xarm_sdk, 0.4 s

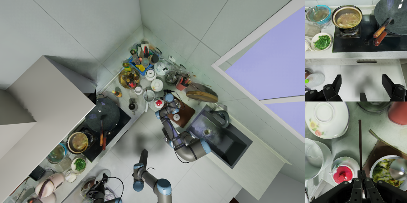R 413 -608 183, 5 -7 -100, -81 -59 0, 4. L 370 358 413, 48 2 -88, 0 -100 -2, 87. Camera 418 -394 1453, 7 -7 -100, -74 -67 0
right.set_servo_cartesian([413.1, -607.6, 182.5, -180.0, -5.1, -54.2])
right.set_gripper_position(39)
left.set_servo_cartesian([370.3, 358.1, 413.2, -178.8, -28.6, -0.5])
left.set_gripper_position(844)

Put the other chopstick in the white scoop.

right.set_servo_cartesian([571.5, -536.7, 155.8, -180.0, -4.9, -41.0])
right.set_gripper_position(0)
left.set_gripper_position(850)
